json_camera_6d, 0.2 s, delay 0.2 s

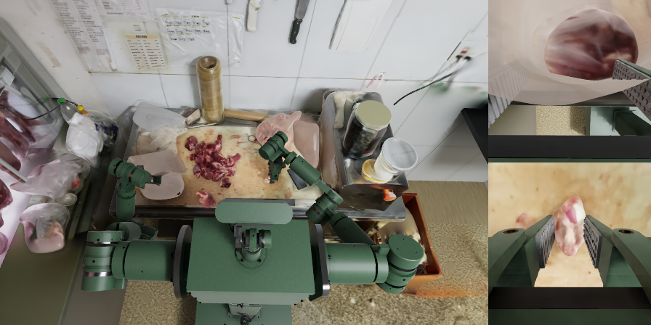R 134 76 1438, -3 51 86, 12 86 -50, 30. L -423 90 1285, -1 22 97, 100 2 1, 85. Camera 1309, 2 -52 -86
{"right": {"position": [0.134, 0.076, 1.438], "rotation": [0.993, -0.086, 0.086, 0.118, 0.858, -0.500], "gripper": 0.030}, "left": {"position": [-0.423, 0.090, 1.285], "rotation": [0.017, -0.974, 0.225, 1.000, 0.019, 0.009], "gripper": 0.085}}

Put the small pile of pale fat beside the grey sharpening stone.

{"right": {"position": [0.141, 0.059, 1.409], "rotation": [0.993, -0.087, 0.086, 0.118, 0.862, -0.493], "gripper": 0.023}, "left": {"position": [-0.423, 0.090, 1.285], "rotation": [0.017, -0.974, 0.225, 1.000, 0.019, 0.009], "gripper": 0.085}}
